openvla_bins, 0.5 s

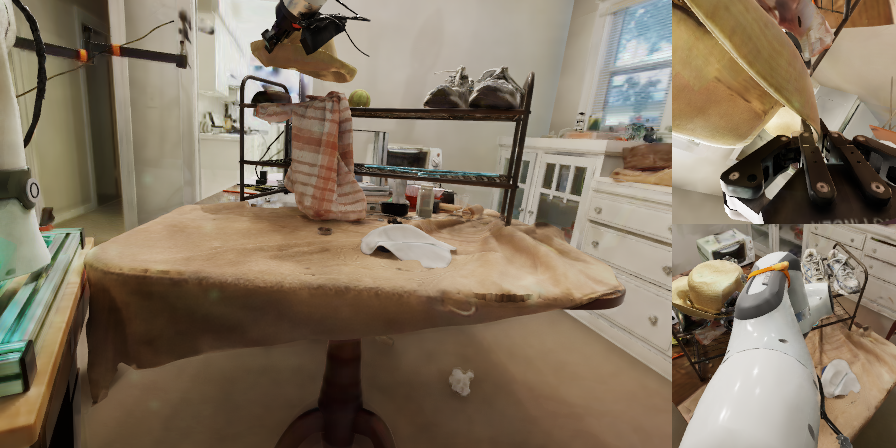R -167 -459 954, -51 18 84, -59 64 -50, 8. Camera 238, 6 -97 -23

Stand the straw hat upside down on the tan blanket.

122 118 72 127 130 176 0
